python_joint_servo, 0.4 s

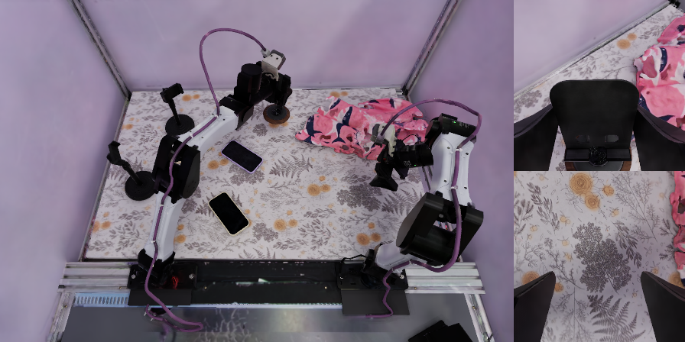R joints -25 84 75 -82 -45 -92, 259 -318 185, 28 65 -70, 92 -38 1, 86. L joints -30 130 112 4 10 -1, 563 -57 215, 75 -62 -23, -64 -77 2, 68. Camera -185 -8 955, 50 3 -87, 1 -100 -3
right.servo_j([-0.429, 1.473, 1.307, -1.437, -0.788, -1.613])
right.gripper.move(0.086)
left.servo_j([-0.524, 2.276, 1.963, 0.075, 0.169, -0.016])
left.gripper.move(0.068)

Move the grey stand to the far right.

left.servo_j([-0.474, 2.401, 2.102, 0.113, -0.023, -0.049])
left.gripper.move(0.027)
